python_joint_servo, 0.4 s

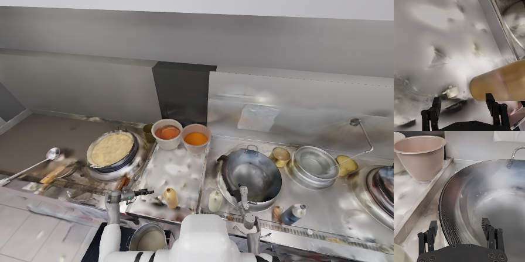R joints -21 10 2 -120 8 25 7, 468 -221 242, 95 16 -26, 17 -99 1, 72. L joints -6 50 -7 -74 -28 51 -63, 451 400 165, 49 -59 -65, -36 -81 46, 72. Camera -52 33 1324, 70 2 -71, 3 -100 0
right.servo_j([-0.373, 0.171, 0.041, -2.097, 0.137, 0.430, 0.116])
right.gripper.move(0.072)
left.servo_j([-0.100, 0.879, -0.118, -1.292, -0.482, 0.882, -1.097])
left.gripper.move(0.072)

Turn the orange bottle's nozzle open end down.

left.servo_j([-0.438, 0.838, 0.218, -1.046, -0.377, 1.060, -1.173])
